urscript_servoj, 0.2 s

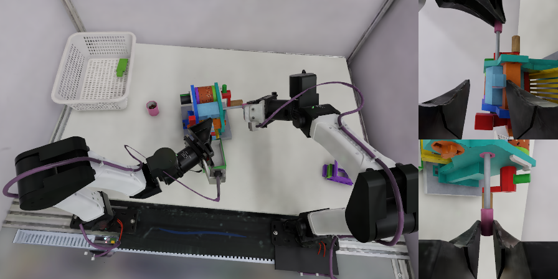R joints 15 82 55 -16 -45 -88, 350 -116 168, 32 81 -49, 69 16 71, 16. L joints -62 88 20 67 -15 86, 252 1 181, 69 -73 1, -5 -6 -100, 47. Camera -122 -14 829, 46 2 -89, 7 -100 1
servoj([0.2605, 1.4307, 0.9567, -0.2871, -0.7771, -1.5377]) # right
rq_move(208) # right
servoj([-1.0765, 1.5378, 0.3561, 1.1676, -0.2640, 1.5010]) # left
rq_move(115) # left

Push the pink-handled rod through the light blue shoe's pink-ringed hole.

rq_move(255) # right
servoj([-1.0875, 1.5582, 0.3449, 1.1529, -0.2753, 1.5110]) # left
rq_move(107) # left
